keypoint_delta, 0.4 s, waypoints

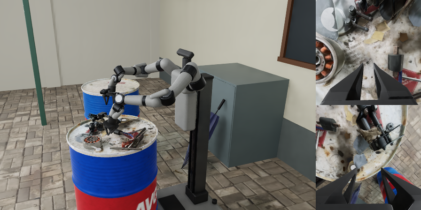R -343 688 1903, -11 97 -23, -89 0 45, 62. L -307 780 1618, -27 94 22, 57 -2 82, 25. Base. Camera 824, 0 34 94, 100 0 0

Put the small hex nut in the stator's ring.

R500500500496500502504500498 L499502496501500502496499494 B500500500
